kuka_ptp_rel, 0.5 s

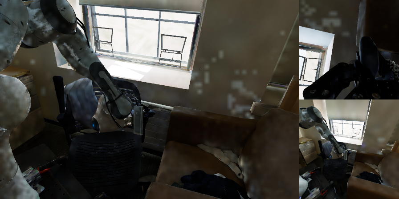R joints 44 58 -28 -115 -145 123 87, 687 64 278, 97 -16 -19, -22 -23 -95, 24. Camera 17 -418 807, 71 53 -47, 62 -78 7

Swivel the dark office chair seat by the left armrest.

PTP_REL {A1 0.28, A2 0.98, A3 -0.14, A4 0.21, A5 0.27, A6 -0.89, A7 1.41}
GRIP(0.0)
